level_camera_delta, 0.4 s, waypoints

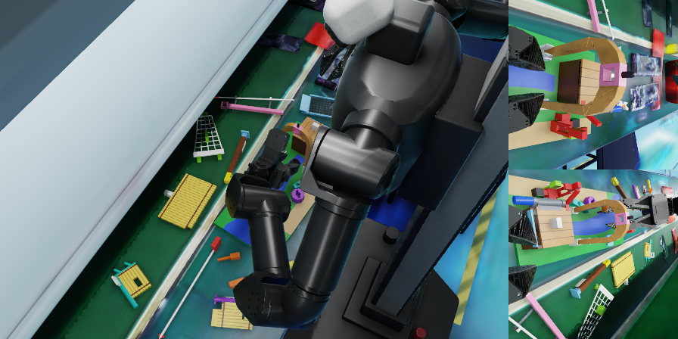R 216 1075 1070, -58 57 -58, -70 0 71, 22. L 100 1148 816, 41 57 71, 85 2 -52, 24. Camera 1265, 0 83 56, 100 0 0

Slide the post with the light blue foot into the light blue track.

R500500500500500500499 L345542540472469535502
